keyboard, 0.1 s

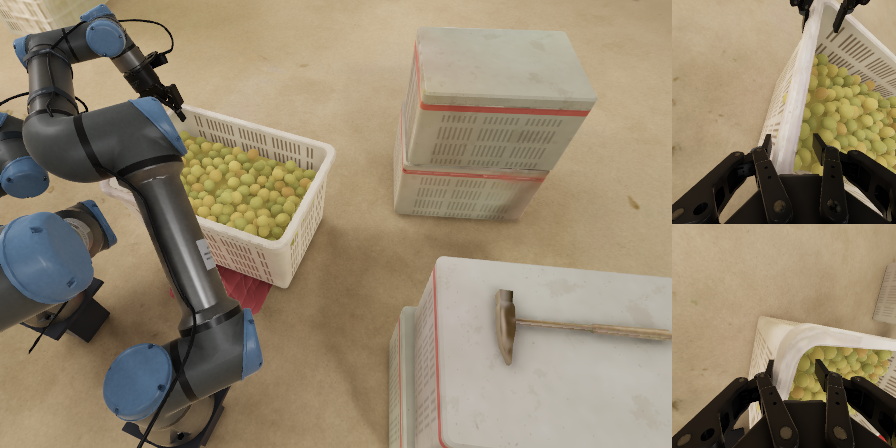R -471 796 927, 39 90 -19, 91 -41 -9, 56. L -559 794 721, 41 83 37, 91 -41 -9, 56. Camera 1073, 0 82 57, 100 0 0

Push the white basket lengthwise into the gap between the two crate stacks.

L> d1 r1 s1 x1
